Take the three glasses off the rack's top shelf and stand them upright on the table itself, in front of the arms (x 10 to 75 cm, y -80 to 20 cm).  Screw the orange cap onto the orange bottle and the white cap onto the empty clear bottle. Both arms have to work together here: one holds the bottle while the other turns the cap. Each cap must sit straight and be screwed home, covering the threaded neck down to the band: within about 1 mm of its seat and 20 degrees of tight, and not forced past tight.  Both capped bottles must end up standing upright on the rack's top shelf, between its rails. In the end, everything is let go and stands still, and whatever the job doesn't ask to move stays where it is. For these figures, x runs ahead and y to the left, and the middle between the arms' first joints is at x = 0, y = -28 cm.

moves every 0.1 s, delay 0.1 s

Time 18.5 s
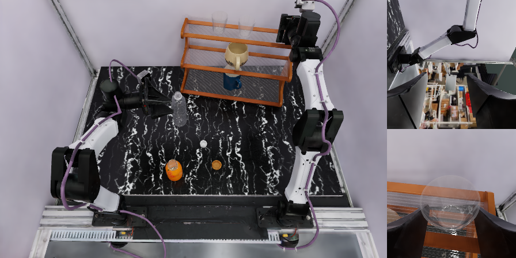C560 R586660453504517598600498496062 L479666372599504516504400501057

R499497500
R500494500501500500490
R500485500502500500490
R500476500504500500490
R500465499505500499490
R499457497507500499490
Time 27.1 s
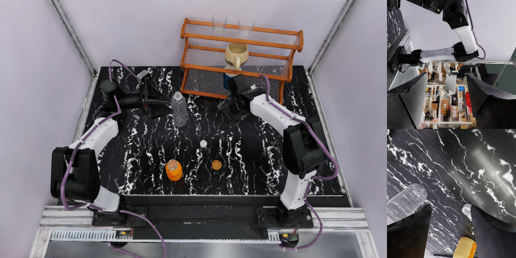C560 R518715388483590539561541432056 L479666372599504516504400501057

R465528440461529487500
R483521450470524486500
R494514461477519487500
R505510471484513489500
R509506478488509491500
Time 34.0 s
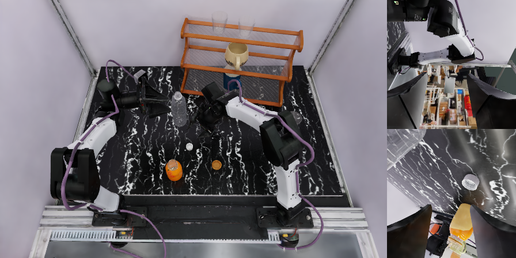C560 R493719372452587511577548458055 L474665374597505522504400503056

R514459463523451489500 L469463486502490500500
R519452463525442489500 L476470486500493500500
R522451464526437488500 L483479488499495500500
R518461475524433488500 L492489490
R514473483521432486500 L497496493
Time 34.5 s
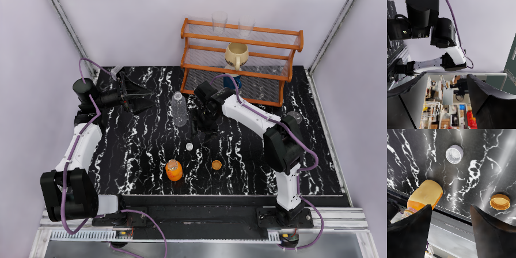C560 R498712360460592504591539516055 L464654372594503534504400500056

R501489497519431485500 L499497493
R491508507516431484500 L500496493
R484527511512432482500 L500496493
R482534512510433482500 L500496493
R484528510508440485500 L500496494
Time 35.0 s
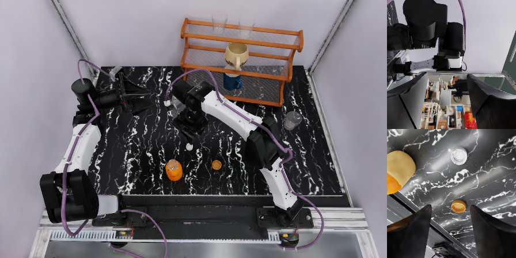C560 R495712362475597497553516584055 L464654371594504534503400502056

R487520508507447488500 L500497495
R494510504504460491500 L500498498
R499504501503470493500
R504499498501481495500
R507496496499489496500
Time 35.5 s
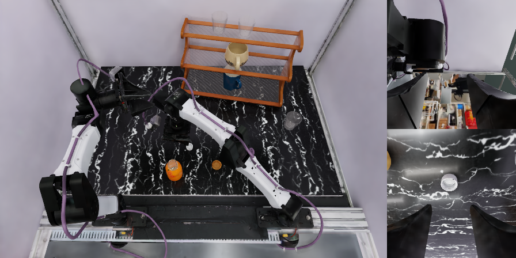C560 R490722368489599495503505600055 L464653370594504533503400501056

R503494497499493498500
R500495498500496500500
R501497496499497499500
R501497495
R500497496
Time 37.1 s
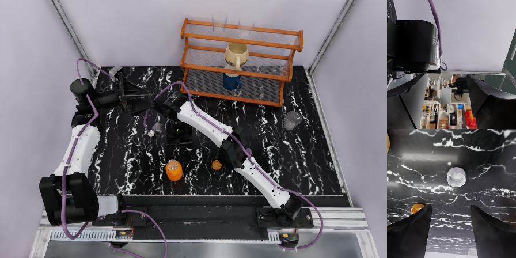C560 R495726364501599487496513599055 L464653370594504533503400501056

R481514512512502513500
R473515518514502516500
R471514522514502516500
R472513523513503515500
R475506521512503513500
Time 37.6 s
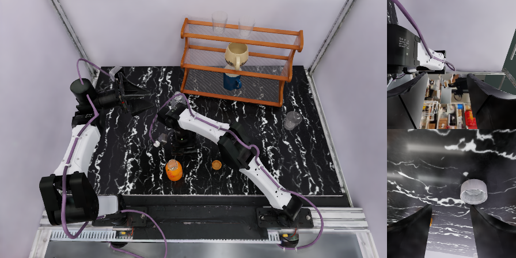C560 R498737361503599485496515599055 L464653370594504533503400501056

R477501519511503512500
R479498518510502511500
R479498517510502511500
R479498517510502511500
R479498517510502511500
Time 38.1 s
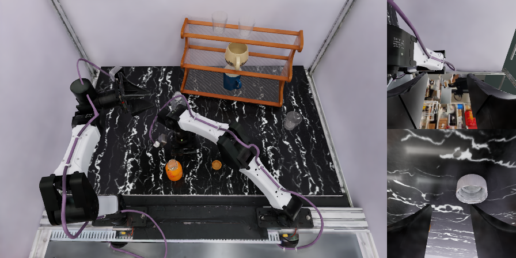C560 R497738361503599486496514599055 L464653370594504533503400501056

R479498517510502511500
R479498517510502511500
R479498517509502511500
R480498517509501510500
R481497516508501509500
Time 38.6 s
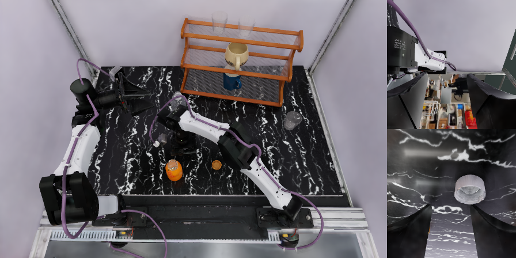C560 R496739362500599489497511599055 L464653370594504533503400501056

R485497513506500508500
R489497509504500506500
R493497506502500504500
R497497502
R501497500
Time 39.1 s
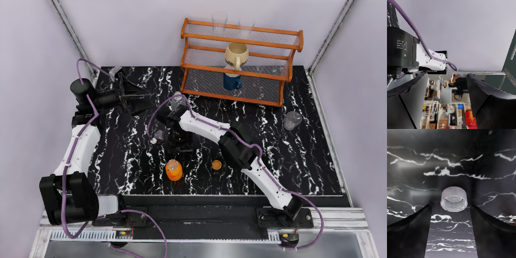C560 R492739365493600495497505600055 L464653370594504533503400501056

R502497499
R501497499
R501497498
R501497498
R500498499
R500498499
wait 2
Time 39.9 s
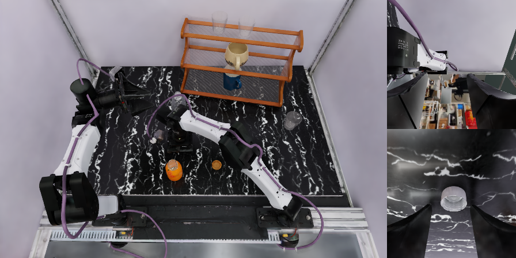C560 R492739365492600495497505600055 L464653370594504533503400501056

hold
hold
hold
hold
hold
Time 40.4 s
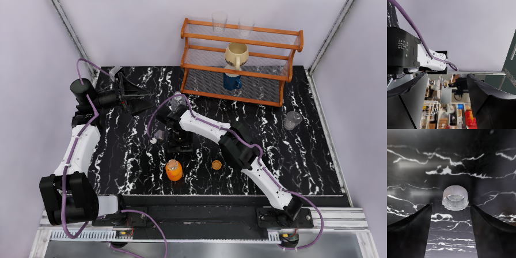C560 R492739365493600494497505600055 L464653370594504533503400501056

hold
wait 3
R497501500501499500500
R494500501
R489501502502499500500
R486503503503499500500
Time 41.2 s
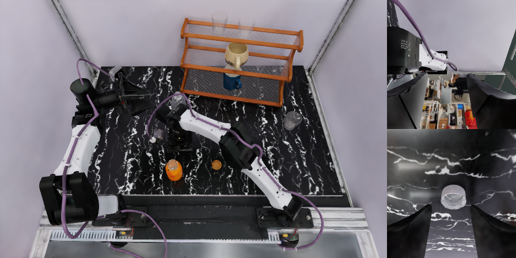C560 R491737366491599496497504600055 L464653370594504533503400501056

R489511500
R495521496499500495500
R502527496497501493500
R506528496497501493500
R507526497497501493500
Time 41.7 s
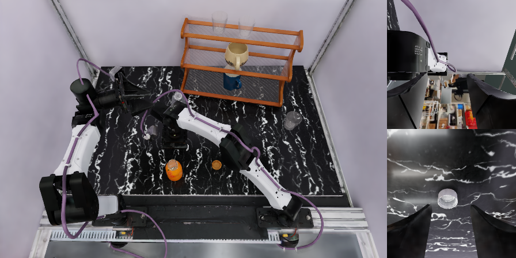C560 R485733367486599499495500600055 L464653370594504533503400501056

R506523497498501494500
R506523498498501494500
R506521498499501495500
R504515498499501496500
R502506499
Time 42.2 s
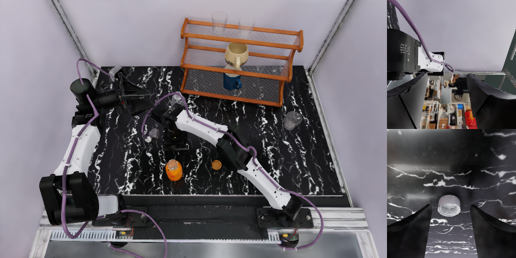C560 R487738367491600497495502600055 L464653370594504533503400501056

R501502498
R500502499
hold
hold
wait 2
R500501500500500500460
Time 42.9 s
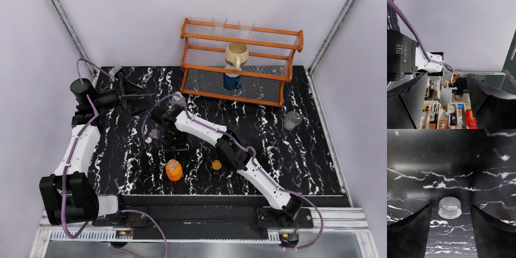C560 R487739367492600498496502600055 L464653370594504533503400501056

R500501500500500500460
R500500500500500500471
R500500500500500500487
R500500499500500500487
R500500500500500500487
R500496500
R500492500
R495482504500504506490
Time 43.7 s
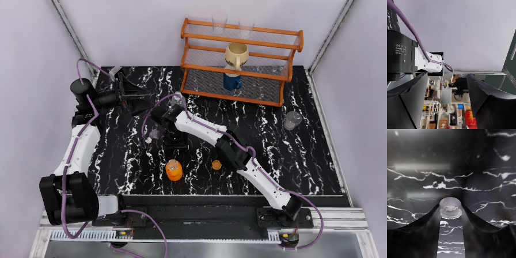C560 R487739366492600497496502600028 L464653370594504533503400501056

R490472508500507512490
R480455517500513525490
R471437523500517536490
R466413534501521551490
R462392541502523562490
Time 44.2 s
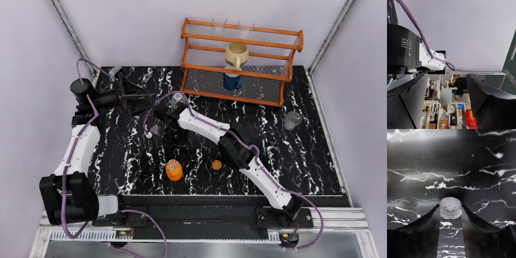C560 R485734368475597495510507599028 L464653370594504533503400501056

R464379539503519569490 L504504501499502500500
R466372535505514571490 L509507503499504500500
R473374526507505569490 L519516505499507500500
R480375519509498567490 L527522506500510500500
R492379509512490562490 L535526503501512500500
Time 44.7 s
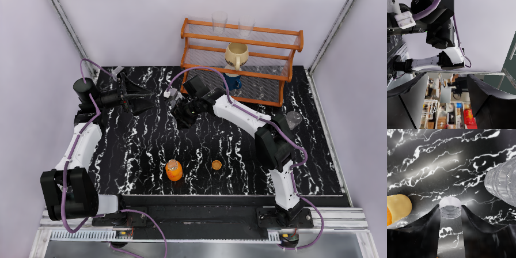C560 R481706378420559509526521594028 L467657372596504529503400503056

R502381502515486558490 L536528502501512500500
R516387489520480551490 L529524499501509500500
R526392477523477545490 L523520498501507500500
R531407468526476536490 L513513497501503500500
R534420463526477529490 L508510497
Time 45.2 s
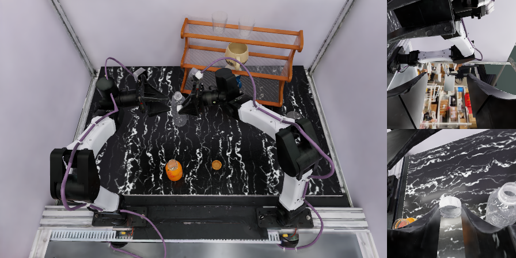C560 R486683378400509501503523597028 L477664373599504516504400500056

R528437465524481521490 L505508497
R523451469521485515490 L505508497
R516462478517490510490 L504509497
R511470485514494507490 L505509497497500500500
R509474490511497505490 L504508497
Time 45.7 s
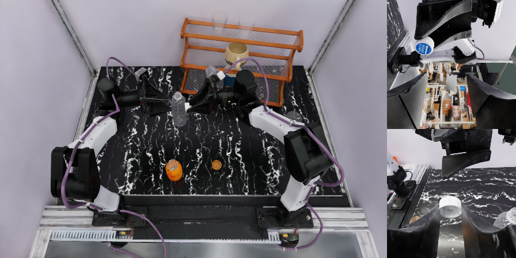C560 R491673372401494486486509599028 L478664373599504516504400499056

R508478493509499504490 L502504498
R508479494508500503490
R508479495508500503490
R507481496508500503490
R504488498506500502490
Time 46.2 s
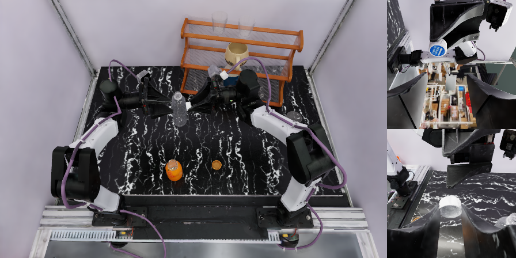C560 R493668370402492484484502599028 L478666372599504516504400501056

R501497500
R499503502
R499503502
R499503502
R499503502
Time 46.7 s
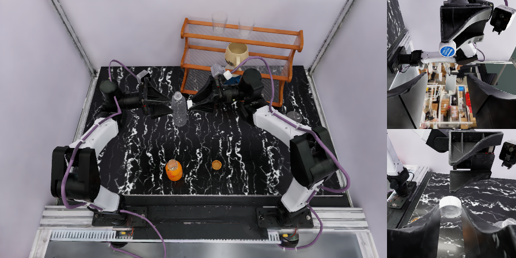C560 R494666369402491483483498599028 L478666372599504516504400501056

R499503502
R499503502
R499503502
R499503502
R499503501
R499503502
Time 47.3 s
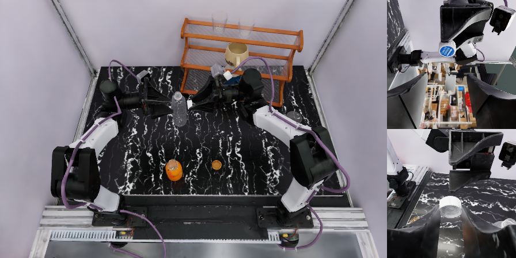C560 R494666370402491483483498599028 L478666372599504516504400501056

R499502502
R499502502
R499502501
hold
hold
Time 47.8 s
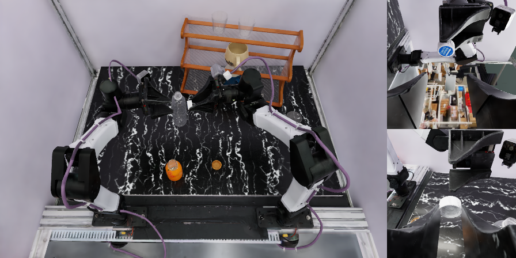C560 R494667370402492483483499599028 L478666372599504516504400501056

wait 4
L505500500
L511501500
L523503500
L534504501
L538504504500500499500
L537505508
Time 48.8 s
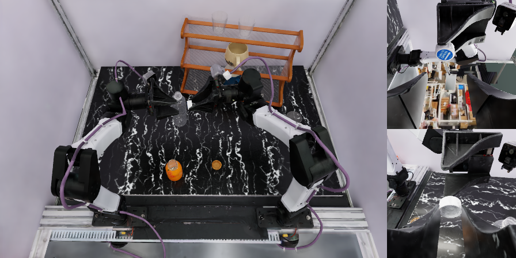C560 R493667370402492483483499599028 L487666370599504514504400500056

L527505512
L520503513500497500500
L511498512501497499500
L507496510502497499500
L506496509
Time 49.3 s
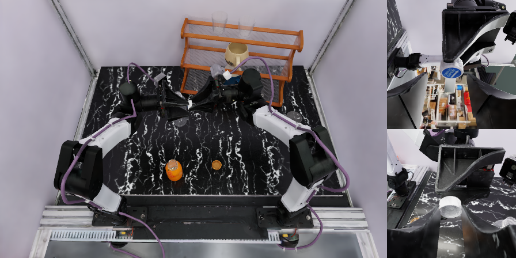C560 R493667370402492483483499599028 L493668371599504515504400503056

L505496508
L505497507
L505497506
L505497505
L503497504
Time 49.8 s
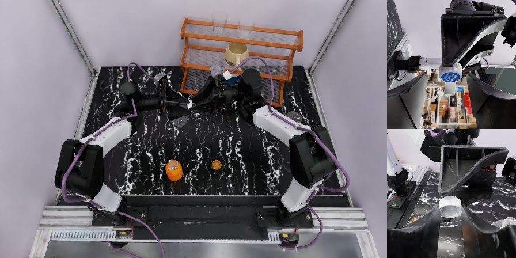C560 R493667370402492483483499599028 L494668372599504516503400502056

L501498502
hold
hold
hold
hold
L500501500499500500460
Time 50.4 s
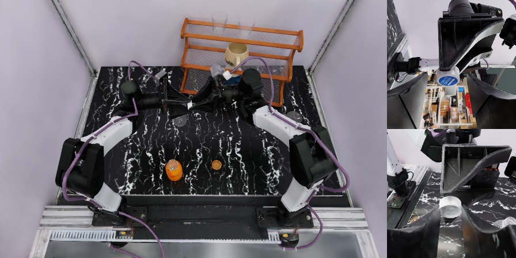C560 R493667370402492483483499599028 L494667373599503516503400501056

L500500500500500500460
L500500500500500500470
L500501500500500501487
L500501500500500501487
L500501500500500501487
